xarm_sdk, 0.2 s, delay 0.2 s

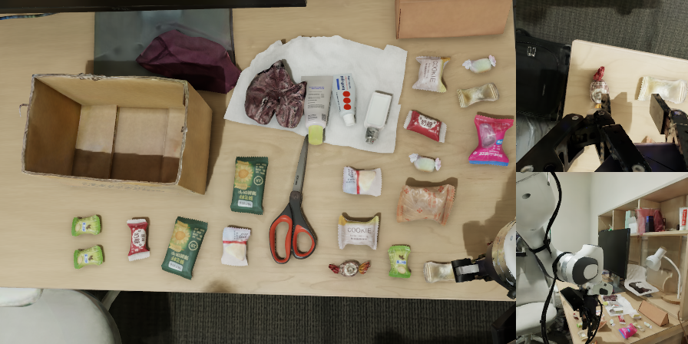R 440 -72 64, -7 1 -100, -2 100 1, 43. Camera 469 132 868, 19 12 -97, -14 -98 -15
arm.set_servo_cartesian([440.5, -72.0, 63.7, 179.3, -3.7, -179.0])
arm.set_gripper_position(417)

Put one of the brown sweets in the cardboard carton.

arm.set_servo_cartesian([451.8, -91.8, 67.6, 179.9, 0.0, -176.9])
arm.set_gripper_position(422)
